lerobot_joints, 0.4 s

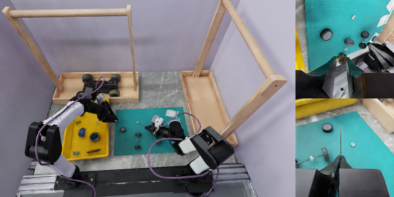R joints 29 87 10 65 -31 -13, 249 -72 85, 48 86 -16, 88 -46 12, 1. L joints -16 96 66 -39 33 -40, 298 111 118, 16 -60 -78, 26 -74 62, 19. Camera -156 -49 972, 57 -3 -82, -5 -100 1
{"right_j1.pos": 28.9, "right_j2.pos": 86.9, "right_j3.pos": 10.0, "right_j4.pos": 65.1, "right_j5.pos": -30.9, "right_j6.pos": -12.8, "right_grip.pos": 1, "left_j1.pos": -16.1, "left_j2.pos": 95.5, "left_j3.pos": 65.8, "left_j4.pos": -39.2, "left_j5.pos": 32.9, "left_j6.pos": -40.3, "left_grip.pos": 22}

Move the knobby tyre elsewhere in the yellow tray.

{"right_j1.pos": 28.9, "right_j2.pos": 86.9, "right_j3.pos": 10.0, "right_j4.pos": 65.1, "right_j5.pos": -30.9, "right_j6.pos": -12.8, "right_grip.pos": 0, "left_j1.pos": -16.5, "left_j2.pos": 101.4, "left_j3.pos": 72.4, "left_j4.pos": -38.7, "left_j5.pos": 49.5, "left_j6.pos": -18.7, "left_grip.pos": 15}
